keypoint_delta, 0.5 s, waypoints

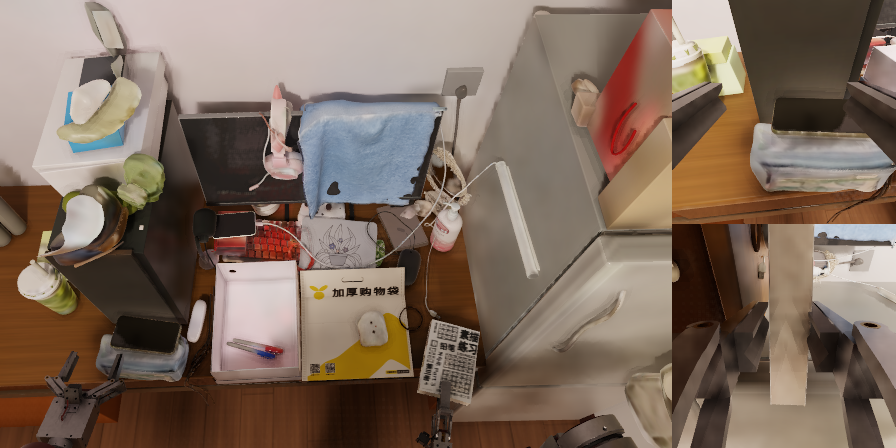R 270 1271 281, 18 0 98, 0 -100 0, 26. L -488 1137 324, 2 35 94, 100 5 -4, 83. Camera 1322, 1 87 49, 100 -1 0

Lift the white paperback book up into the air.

R464479533462490501470543503 L500500500500501500500501500
